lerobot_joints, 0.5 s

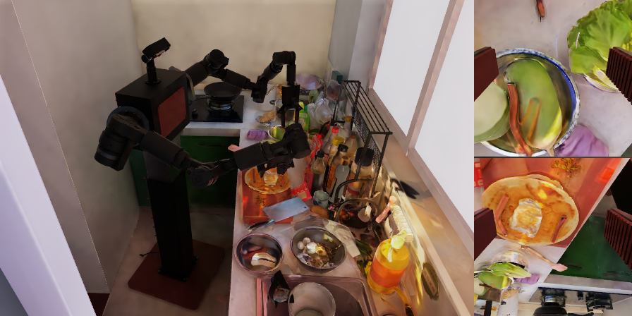R joints -22 71 88 -51 62 118 91, 511 -84 197, -28 41 -87, -83 -56 0, 85. L joints 42 54 -88 -98 -64 120 -11, 474 429 157, 10 -17 -98, -61 -79 7, 85. Camera 781 -1239 1084, -28 77 -56, 94 35 0
{"right_j1.pos": -22.3, "right_j2.pos": 70.8, "right_j3.pos": 87.5, "right_j4.pos": -50.8, "right_j5.pos": 61.8, "right_j6.pos": 117.9, "right_j7.pos": 91.4, "right_grip.pos": 99, "left_j1.pos": 42.4, "left_j2.pos": 54.4, "left_j3.pos": -87.6, "left_j4.pos": -97.9, "left_j5.pos": -64.5, "left_j6.pos": 120.0, "left_j7.pos": -11.3, "left_grip.pos": 99}

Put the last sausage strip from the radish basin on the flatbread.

{"right_j1.pos": -22.5, "right_j2.pos": 71.0, "right_j3.pos": 87.4, "right_j4.pos": -51.2, "right_j5.pos": 61.8, "right_j6.pos": 117.9, "right_j7.pos": 91.7, "right_grip.pos": 100, "left_j1.pos": 50.3, "left_j2.pos": 47.2, "left_j3.pos": -95.4, "left_j4.pos": -104.1, "left_j5.pos": -66.2, "left_j6.pos": 121.6, "left_j7.pos": -12.6, "left_grip.pos": 100}
